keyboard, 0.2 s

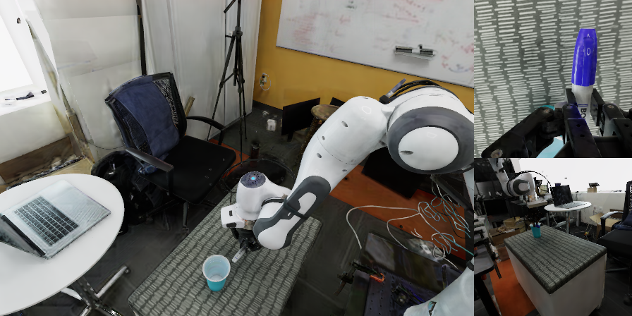R 79 804 488, 1 100 0, 77 -1 -63, 20. Camera 951, 4 62 78, 100 -6 0

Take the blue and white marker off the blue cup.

> d5 f38 w2 q2 x20
